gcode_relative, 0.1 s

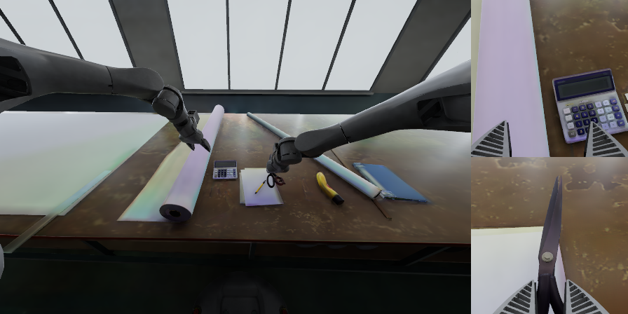R 638 -184 112, 58 -8 -81, -6 -100 5, 29. L 677 218 238, 49 -9 -87, -17 -98 0, 82. Base. Camera 53 27 639, 81 0 -59, 0 -100 0

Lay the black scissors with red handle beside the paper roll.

T1 G91 G1 X-7.3 Y-31.9 Z-4.4 A0.6 B0.5 C-1.7 S0.0
